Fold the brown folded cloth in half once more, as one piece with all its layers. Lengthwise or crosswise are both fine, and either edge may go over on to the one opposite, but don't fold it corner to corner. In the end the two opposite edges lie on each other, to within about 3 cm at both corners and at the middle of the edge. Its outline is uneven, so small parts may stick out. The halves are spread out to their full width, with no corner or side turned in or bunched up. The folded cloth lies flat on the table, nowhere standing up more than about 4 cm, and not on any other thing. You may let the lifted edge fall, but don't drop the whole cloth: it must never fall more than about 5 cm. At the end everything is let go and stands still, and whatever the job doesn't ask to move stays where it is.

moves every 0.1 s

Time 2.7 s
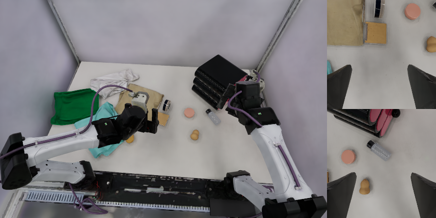C557 R573669364522564574590515460085 L483685354538554575592483466084

L496501504496495498500
L491502508492490496500
L485505515485481493490
L481503521480474490490
L481503524477469487487
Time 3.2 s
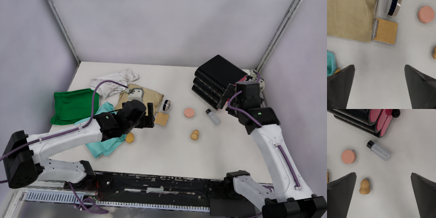C557 R573669364522564574590515460085 L479688359526563573596477485074

L479508522475468486493
L478514519474468486489
L478517517473468486493
L479518516473467486490
L481518516473467486494
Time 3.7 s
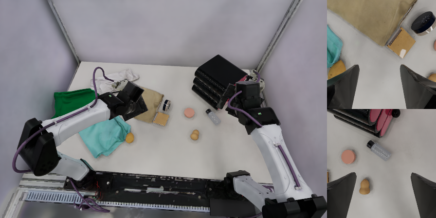C557 R573669364522564574590515460085 L471693368508582557589468534060

L481519515473467486489
L480521515474467486493
L480522515474467486489
L481523515474467486493
L484521514475469487490
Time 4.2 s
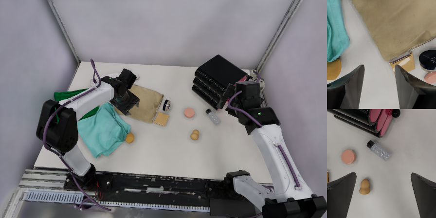C557 R573669364522564574590515460085 L463702378500595530562476575045

L486520512477471487495
L490515507481477489494
L493510504484481491500
L498503500489488494500
L501498498493493496500
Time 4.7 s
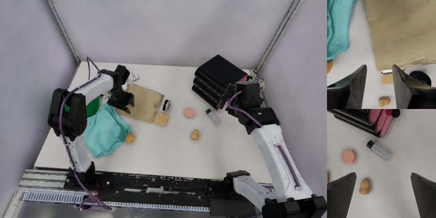C557 R573669364522564574590515460085 L460708382504599512539488591038

L502497496496496498500
L501496497497497499500
L500496498498498499500
L500496498
L500497499
